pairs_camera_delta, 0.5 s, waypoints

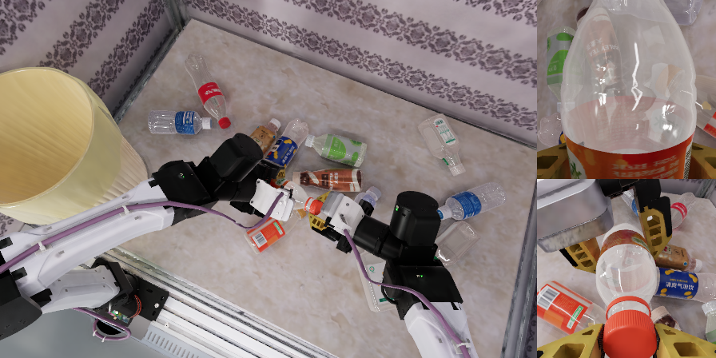R 98 58 601, -73 -35 58, 49 -87 9, 29. L 15 21 654, 64 7 77, -30 94 16, 54. Camera 773, 0 -31 -95

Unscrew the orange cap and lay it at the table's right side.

R: position x=+12 y=+9 z=-21 rotation rx=+3.1 ry=+0.3 rz=-2.8 grip=-29 | L: position x=+3 y=-1 z=-4 rotation rx=+0.1 ry=+0.9 rz=+0.3 grip=-41
